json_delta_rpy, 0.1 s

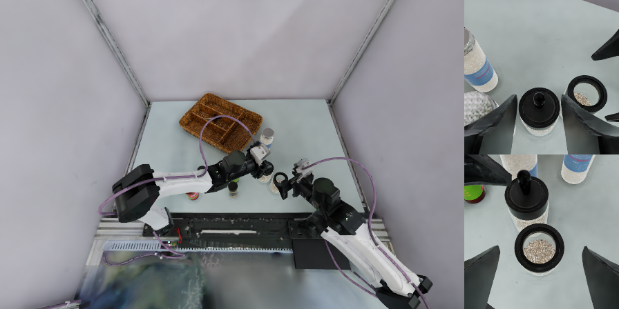R 176 -189 144, 79 49 -37, 53 -85 1, 85. L 234 -108 180, 50 -84 -23, -86 -51 0, 45. Camera -119 10 848, 50 3 -87, 1 -100 -2

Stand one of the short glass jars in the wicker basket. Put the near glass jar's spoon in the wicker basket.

{"left": {"position": {"x": 0.3, "y": -0.3, "z": 0.2}, "grip": 0.54}}
